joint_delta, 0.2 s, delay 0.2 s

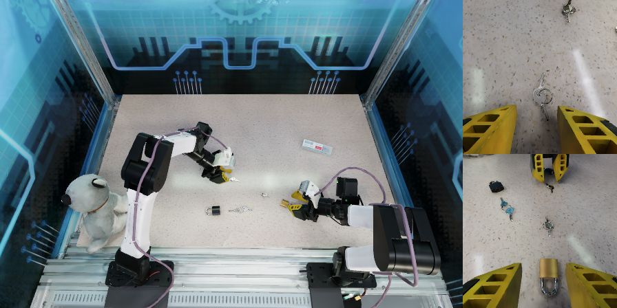R joints -5 79 14 8 -58 -51, 225 -179 53, 35 82 -45, 91 -41 -3, 37. L joints -21 128 83 -38 45 76, 348 45 15, -19 -68 -71, -98 20 6, 36. Camera -166 19 938, 55 1 -83, 1 -100 -1

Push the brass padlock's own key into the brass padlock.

R623526536566631622489 L430428426627540373501
